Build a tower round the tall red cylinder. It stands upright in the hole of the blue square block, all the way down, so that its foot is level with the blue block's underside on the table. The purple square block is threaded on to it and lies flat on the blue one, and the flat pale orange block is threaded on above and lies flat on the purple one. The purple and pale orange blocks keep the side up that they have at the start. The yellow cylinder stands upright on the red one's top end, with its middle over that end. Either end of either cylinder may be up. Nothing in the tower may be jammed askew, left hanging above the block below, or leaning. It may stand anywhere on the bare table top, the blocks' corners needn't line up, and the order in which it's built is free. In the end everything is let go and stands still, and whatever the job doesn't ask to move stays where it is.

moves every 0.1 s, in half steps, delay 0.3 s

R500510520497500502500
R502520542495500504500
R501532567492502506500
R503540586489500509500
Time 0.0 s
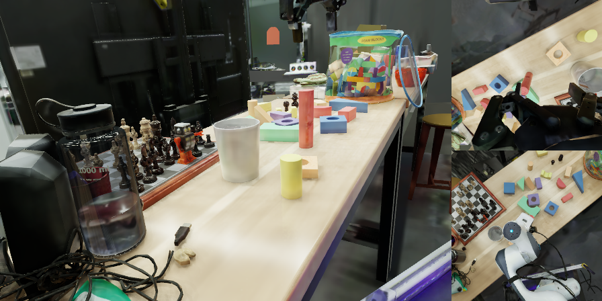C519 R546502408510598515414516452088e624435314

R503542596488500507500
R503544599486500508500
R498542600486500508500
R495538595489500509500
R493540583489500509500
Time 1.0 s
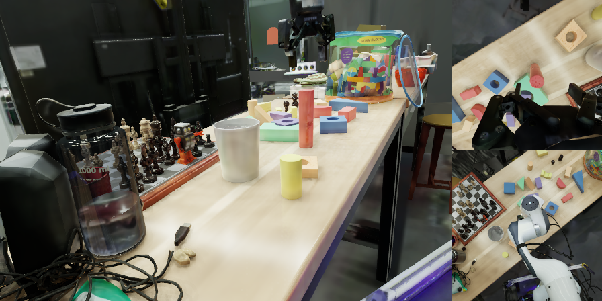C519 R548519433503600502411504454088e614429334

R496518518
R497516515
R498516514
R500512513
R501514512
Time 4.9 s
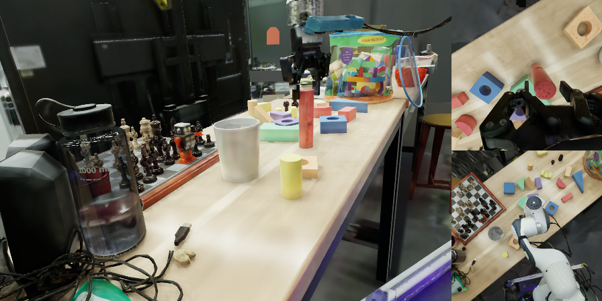C519 R547536436500600500412500453062e609428341

R495520506
R495520506
R494516505
R494514505
R492510506
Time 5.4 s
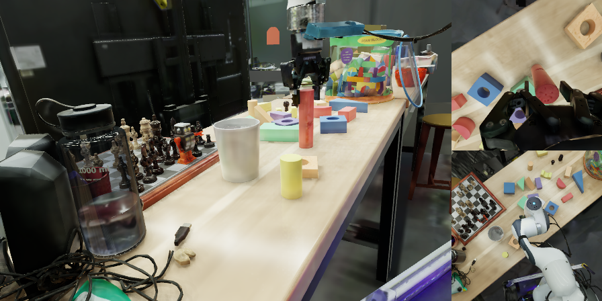C519 R547539436500600500412500453062e609428343

R493508508
R493506508
R493506508
R494506505
R494504505
R494500505
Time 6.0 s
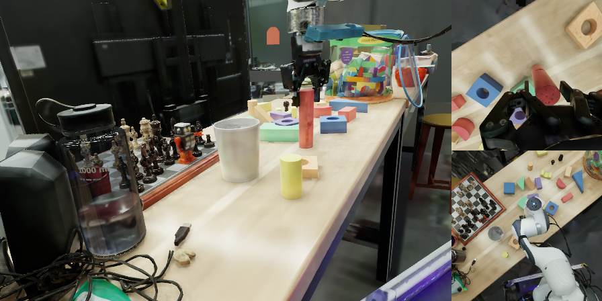C519 R547540436500600500412500453062e608428343

R495498504
R495496504
R498496501
hold
hold
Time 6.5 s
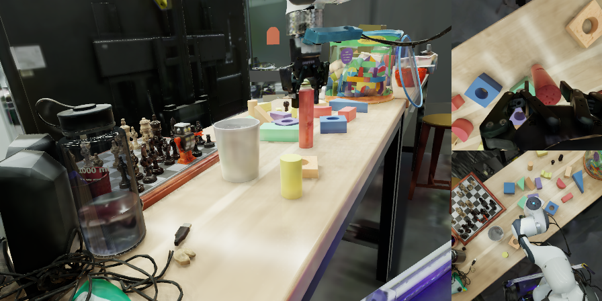C519 R547541437500600500412500453062e608428344

hold
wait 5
R500500497499500498460
R500500497499500498460
R500500500500500500460
R500498500502498499460
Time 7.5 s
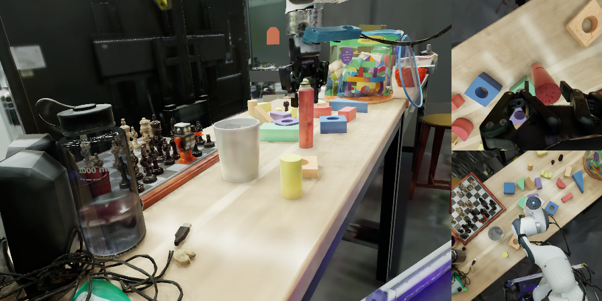C519 R547541437500600500411500454059e607428345

R498498501502498499460
R500500500502498499465
R500500500502500499465
R501500502502500499465
hold
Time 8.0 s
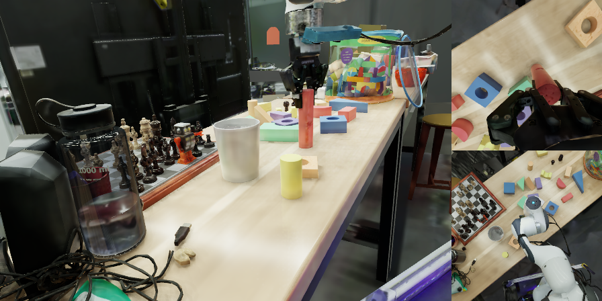C519 R546540436500600500411500453036e607428344

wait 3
R501478502
R500456500
R502416499504500502490
R503382498509500505490
R519368508517500509490
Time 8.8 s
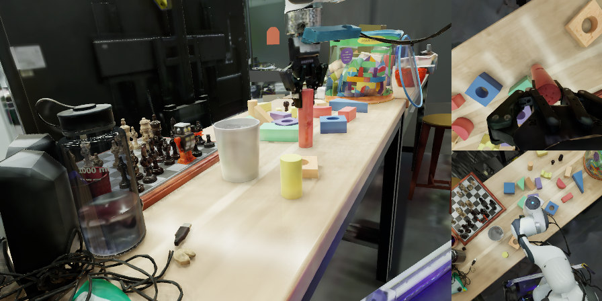C519 R546539437501600500412501453036e608428343

R538366516523500513490
R563408530523500513490
R580452539520500513490
R588488543517498509490
R589512550517496509490
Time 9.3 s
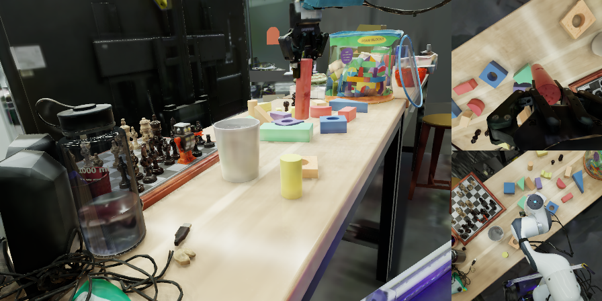C519 R548517441495599511411501455036e613429335

R589520553520496510490
R585520551520494510490
R586518550523494510490
R586514550523494510490
R580512545522496509490
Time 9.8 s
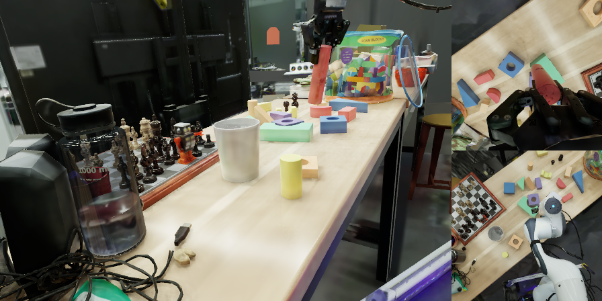C519 R563516451490597521410500457036e618430330

R567524534519496508490
R552534525518496507490
R542540518516496508490
R530534512512496506490
R520534507511496504490
